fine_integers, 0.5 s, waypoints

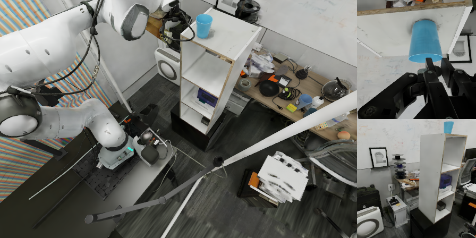R 517 -63 429, 76 -8 -64, 11 99 0, 18. Camera -24 -474 849, 35 30 -89, 65 -76 0
51668,-6250,42852,1225,22670,-595,1767

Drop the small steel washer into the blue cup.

61547,-7249,40045,1431,22776,-701,48
